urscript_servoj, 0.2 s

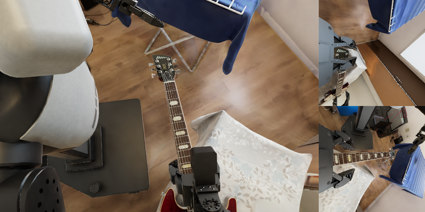R joints -12 -68 10 -140 -20 53 68, 338 -188 95, 7 53 -85, 100 -7 4, 74. L joints 30 5 55 -134 61 71 -31, 316 328 49, 83 -45 -34, -9 -71 70, 27. Camera 241 -220 749, 4 30 -95, 99 -13 0
servoj([-0.2102, -1.1921, 0.1825, -2.4501, -0.3414, 0.9186, 1.1830]) # right
rq_move(50) # right
servoj([0.5305, 0.0879, 0.9558, -2.3454, 1.0651, 1.2463, -0.5365]) # left
rq_move(180) # left

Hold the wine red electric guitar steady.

servoj([-0.2821, -1.1749, 0.2598, -2.4314, -0.3114, 0.9162, 1.2169]) # right
servoj([0.5323, 0.0812, 0.9470, -2.3304, 1.0795, 1.2468, -0.5210]) # left
rq_move(183) # left
